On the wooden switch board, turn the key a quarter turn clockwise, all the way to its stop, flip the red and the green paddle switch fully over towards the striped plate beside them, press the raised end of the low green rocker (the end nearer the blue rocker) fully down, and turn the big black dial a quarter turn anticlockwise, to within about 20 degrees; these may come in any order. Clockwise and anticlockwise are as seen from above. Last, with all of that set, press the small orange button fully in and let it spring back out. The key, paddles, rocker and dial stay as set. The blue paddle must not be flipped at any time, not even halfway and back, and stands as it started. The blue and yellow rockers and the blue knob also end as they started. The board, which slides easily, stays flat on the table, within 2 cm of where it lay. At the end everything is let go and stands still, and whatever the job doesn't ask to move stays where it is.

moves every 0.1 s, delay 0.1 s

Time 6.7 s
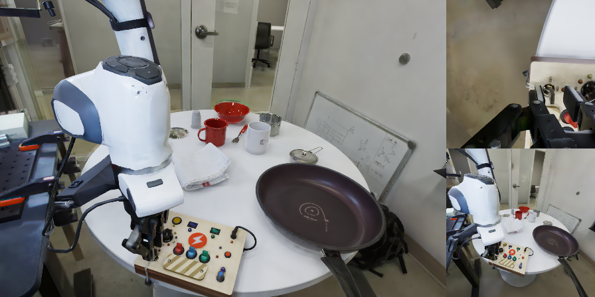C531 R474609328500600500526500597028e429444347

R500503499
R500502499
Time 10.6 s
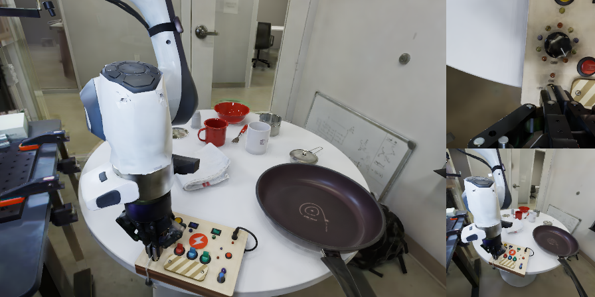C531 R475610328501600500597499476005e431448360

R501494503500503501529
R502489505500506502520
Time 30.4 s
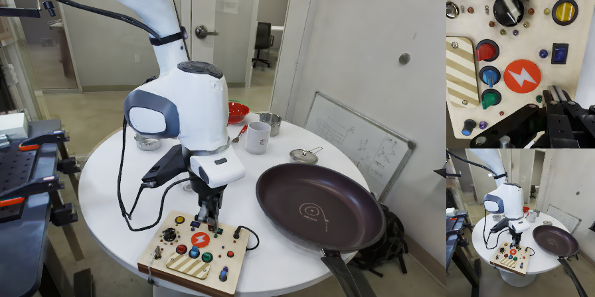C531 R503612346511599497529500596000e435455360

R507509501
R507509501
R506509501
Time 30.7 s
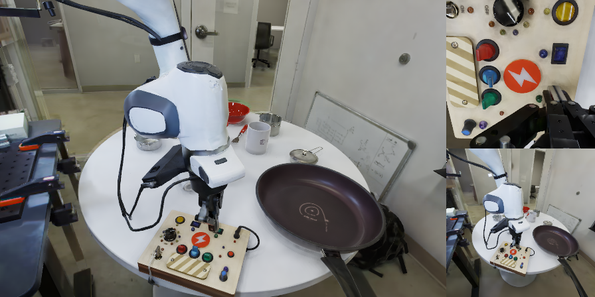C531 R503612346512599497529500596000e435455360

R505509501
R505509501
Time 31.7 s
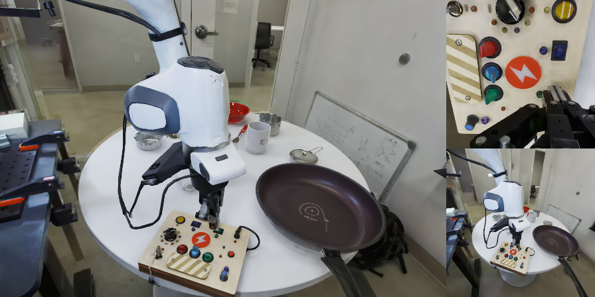C531 R503609345511599497530500596000e434453360

R521489477501500506500
R523495474501500505500
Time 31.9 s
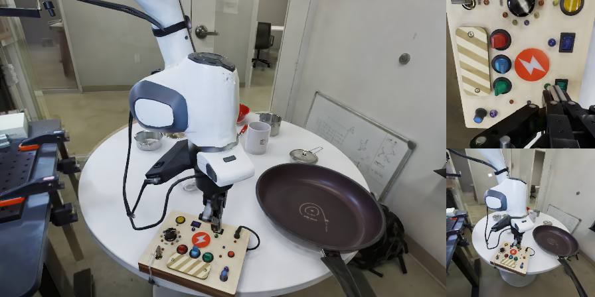C531 R504608343508600497530500595000e434452359

R520501474501499504500
R519505475501498504500
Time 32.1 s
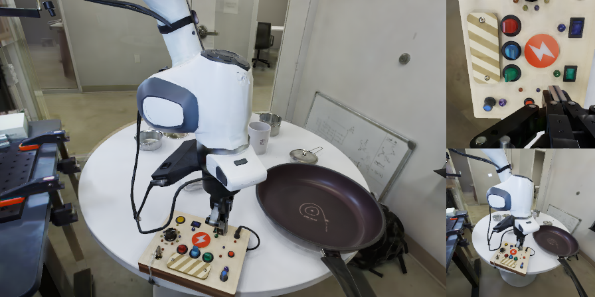C531 R507606339505600498531500595000e434453357

R516506481501498503500
R514508485500498503500
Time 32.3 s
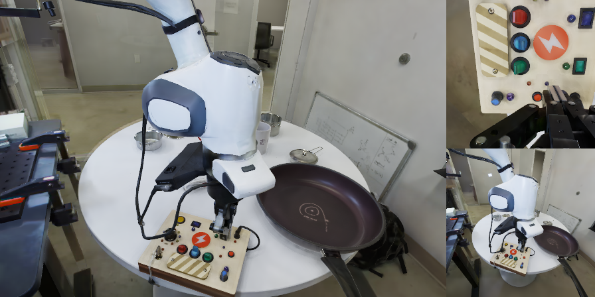C531 R509606335503600499532500595000e435454355

R513508488500497503500
R511509492500497503500
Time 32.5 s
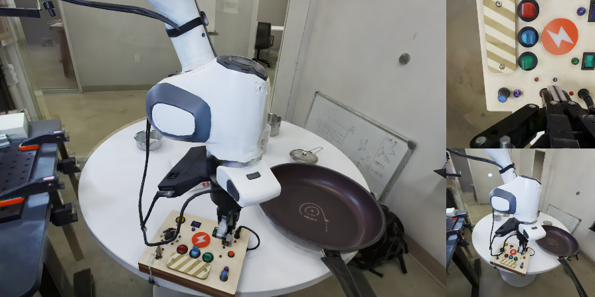C531 R510607333502600500532500595000e436455354

R510509494500497502500
R509509495
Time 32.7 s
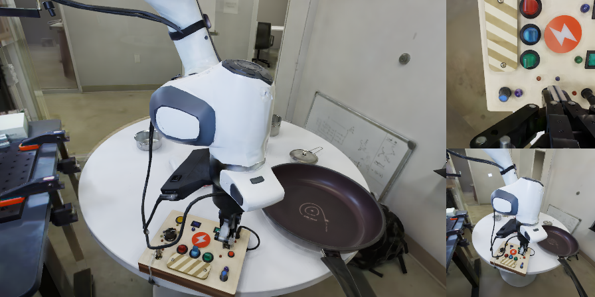C531 R510608333500600500532500595000e437456353

R508508496
R508507497
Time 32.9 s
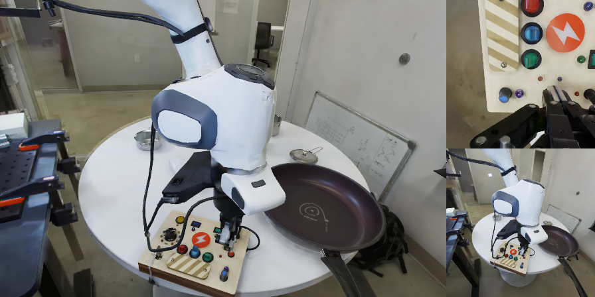C531 R510609332500600500532500595000e437458353

R508507497
R508506498
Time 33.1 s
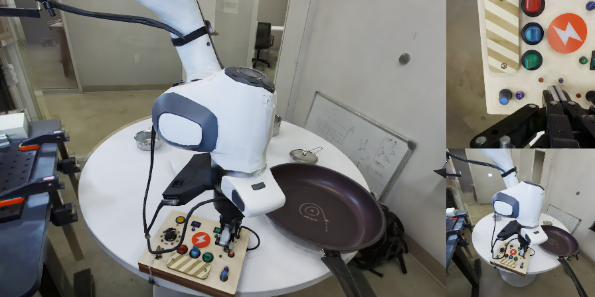C531 R510610332500600500531500595000e438458353

R508506498
R508506498
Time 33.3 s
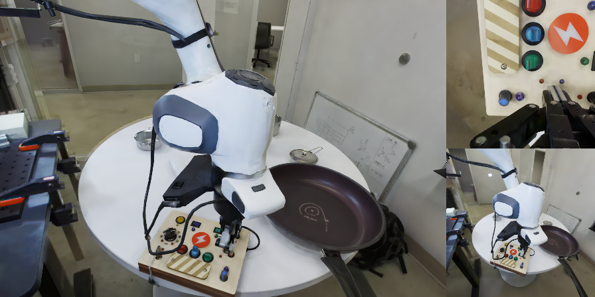C531 R510611332499600500531501595000e438459353

R508506498
R508508498
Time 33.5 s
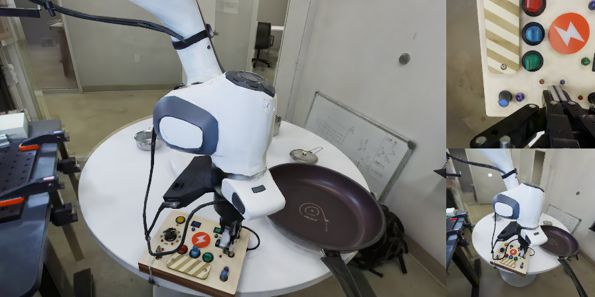C531 R510612332499600500531501595000e438459353

R508509498
R508508498
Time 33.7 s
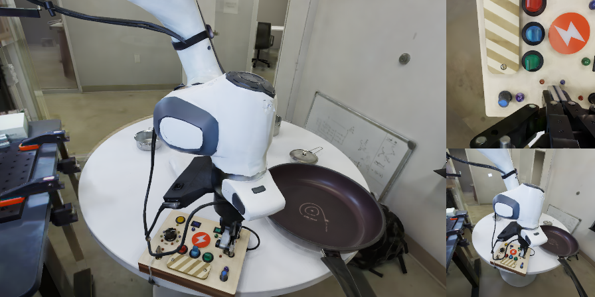C531 R510612332499600500531501595000e438460353

R507507498
R507507498
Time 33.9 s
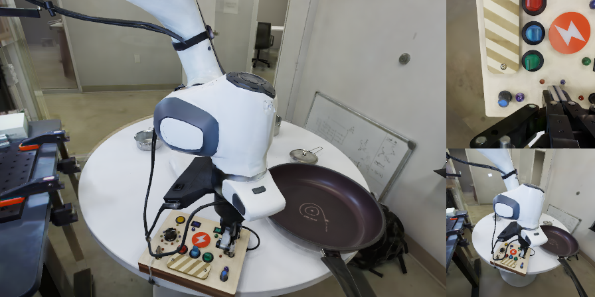C531 R510612332499600500531501595000e438460353

R507507498
R506507498
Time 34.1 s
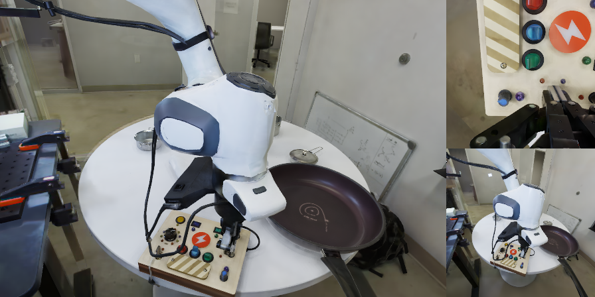C531 R511612332499600499531501595000e438460353

R504507499
R502507500
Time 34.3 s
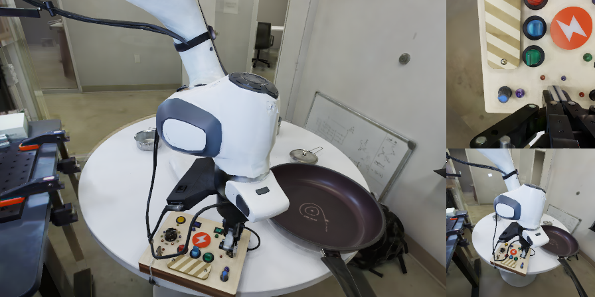C531 R512612331500600500530501595000e439460353

R501507500
R500507501
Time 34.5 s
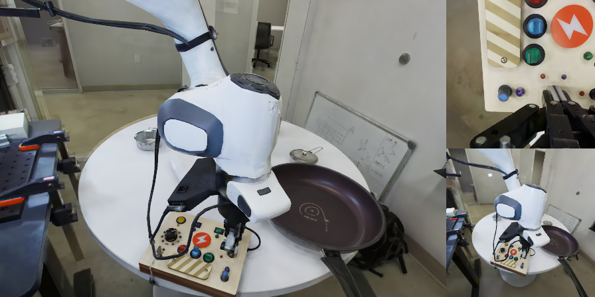C531 R512612331500600500530500596000e439461353

R500507501
R500499500
R500490500
R500481500
R499472500
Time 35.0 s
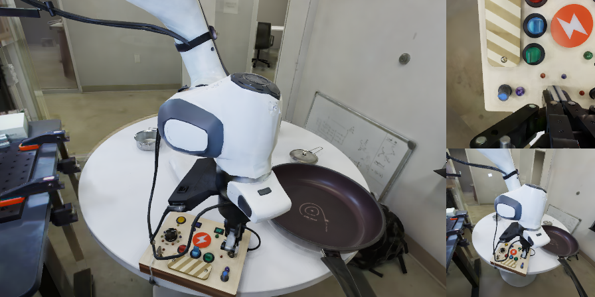C531 R513612331500600500530500596000e439461353

R497453501500500500520
R494435502500500501520
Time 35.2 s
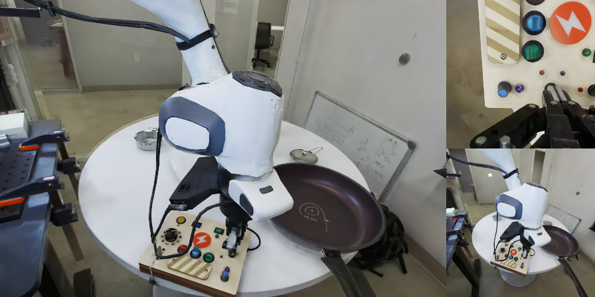C531 R513611331500600500530500596000e439460353

R487420505500500501540
R480411510500500501540
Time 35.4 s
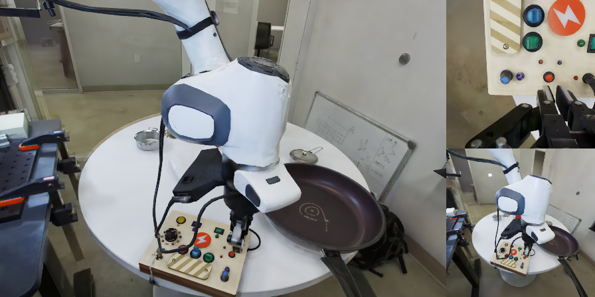C531 R515604331500600500529500596016e436456353

R477430511500501501540
R472438513500502501540
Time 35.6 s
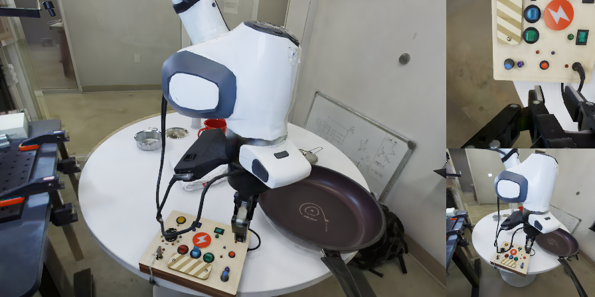C531 R515593331501600500528500596033e432449353

R470446514500502501540
R473461510499502501540
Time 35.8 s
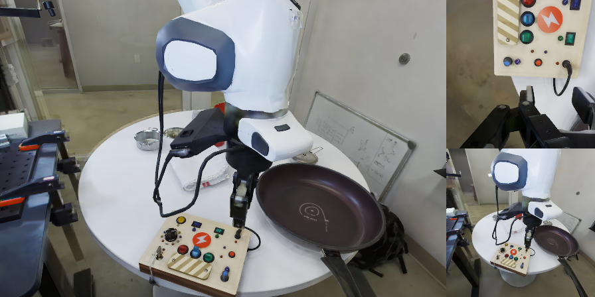C531 R514585333501600500527499596051e428443354

R477471508499503501533
R481481506499503501524
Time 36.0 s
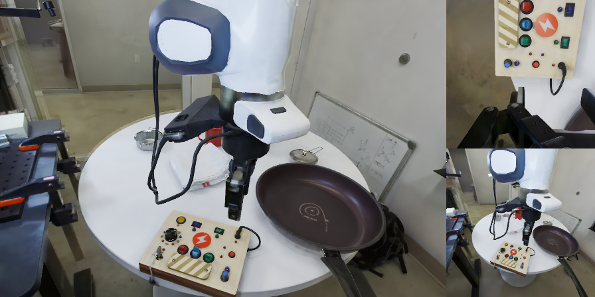C531 R512582333501600500527500596064e425440355

R483487504500503501515
R486489503500502501507
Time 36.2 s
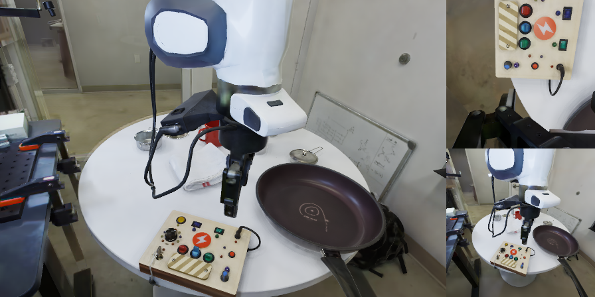C531 R511580334501600500528500596085e424438355

R487488503
R490488503
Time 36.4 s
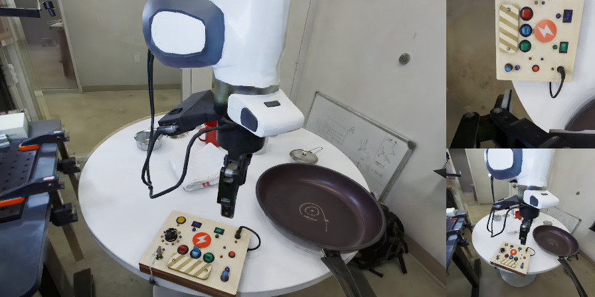C531 R510580334500600500528500596088e423438355

R492490504
R495493503
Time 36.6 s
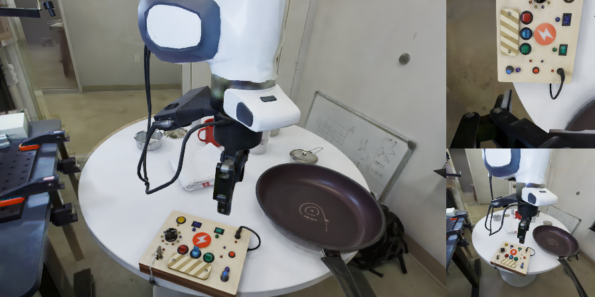C531 R509578334500600500529500596088e422437355

R498498501
hold
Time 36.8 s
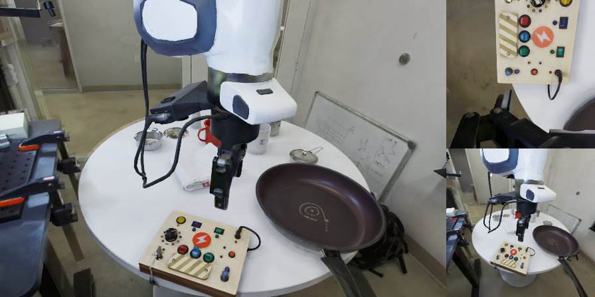C531 R507576335500600500529500596088e421435355

R502503498
R502503498
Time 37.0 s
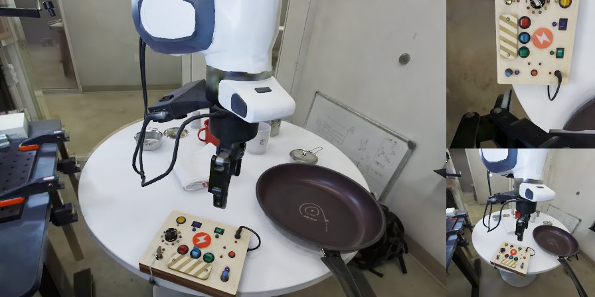C531 R507576335500600500529500596088e420435355

R503503498
R503503499
R503503499
R503503499
R503503499
R503502499
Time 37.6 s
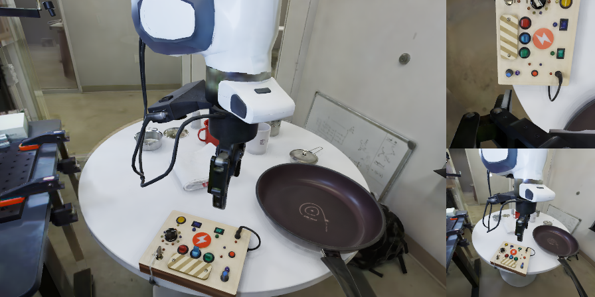C531 R507576335500600500529500596088e420435355

R504501499
R504500499
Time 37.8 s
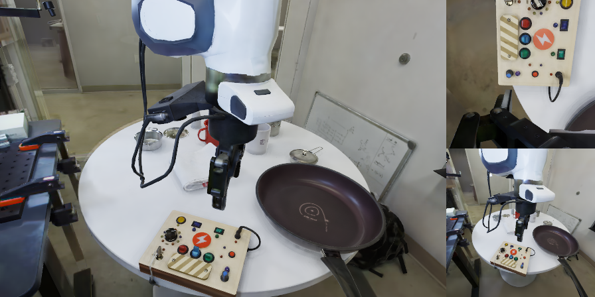C531 R507577335499600500529500596088e420435355

R503500499
hold
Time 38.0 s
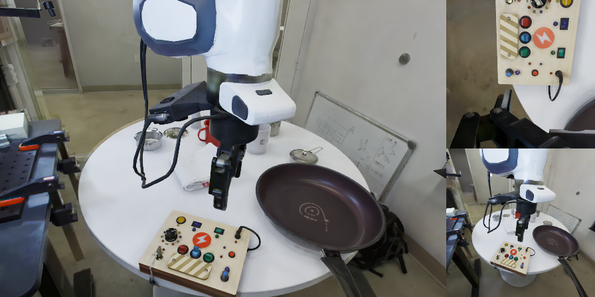C531 R507577335500600500529500596088e421435356

hold
hold
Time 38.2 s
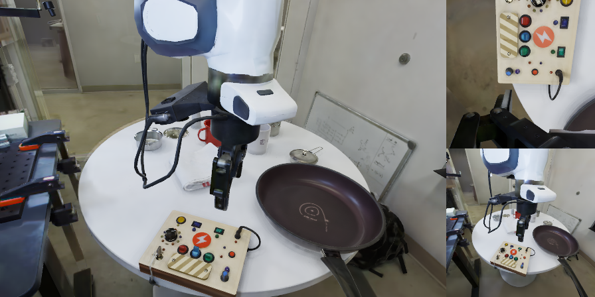C531 R508577335500600500529500596088e421435356

hold
hold
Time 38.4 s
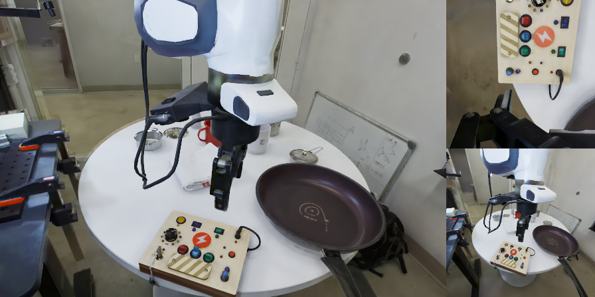C531 R508577335500600500529500596088e421435355

hold
hold
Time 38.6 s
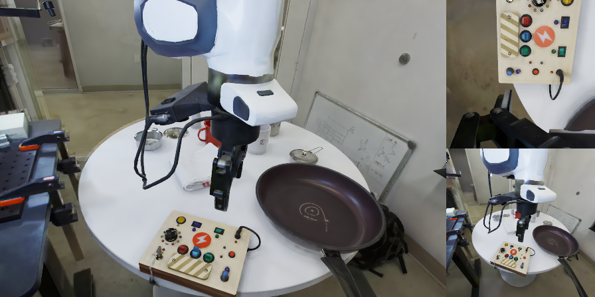C531 R508577335500600500529500596088e421435355

hold
hold
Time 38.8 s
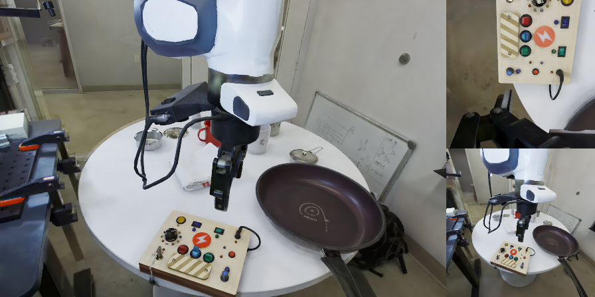C531 R508577335500600500529500596088e421435355

hold
hold
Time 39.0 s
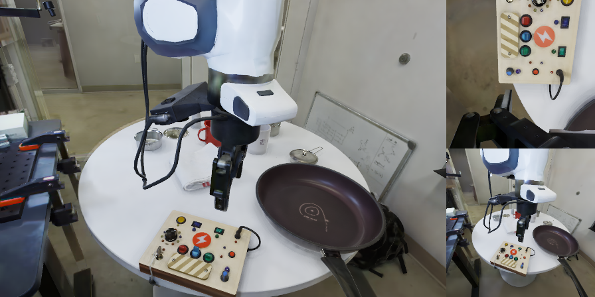C531 R508577335500600500529500596088e421435355

hold
hold
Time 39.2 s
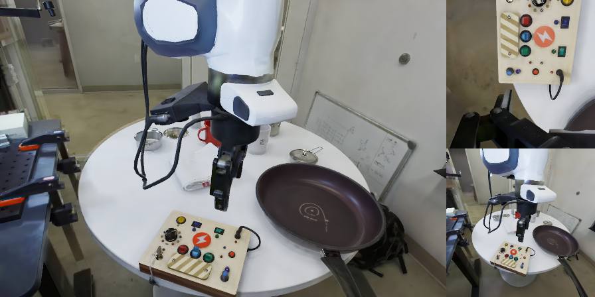C531 R508577335500600500529500596088e421435355

done
